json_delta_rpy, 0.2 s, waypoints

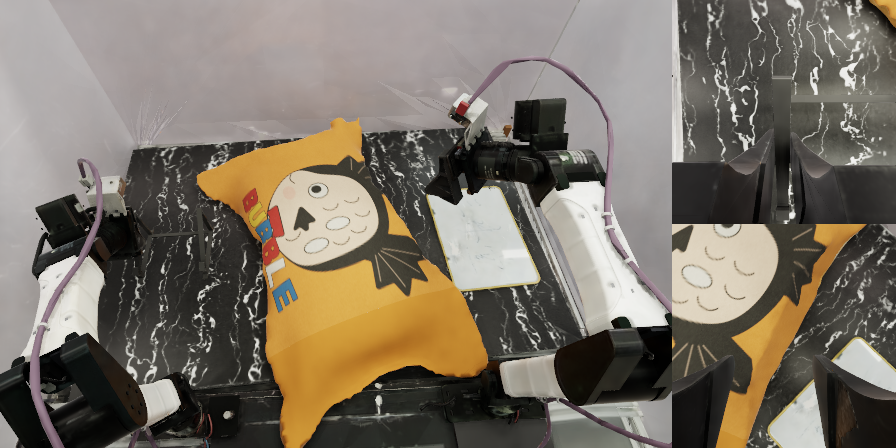R 358 -203 291, 57 64 -51, 75 -66 0, 66. L 334 419 149, 76 0 -65, 2 -100 2, 10. Camera -102 18 841, 55 -3 -84, -5 -100 0

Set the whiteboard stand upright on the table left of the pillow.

{"right": {"position": {"x": 0.0, "y": 0.0, "z": -2.0}, "rotation": {"roll": 0.3, "pitch": 0.4, "yaw": 0.1}, "grip": 0.74}, "left": {"position": {"x": -4.7, "y": 5.3, "z": -80.0}, "rotation": {"roll": 0.9, "pitch": 0.9, "yaw": -0.9}, "grip": 0.00}}
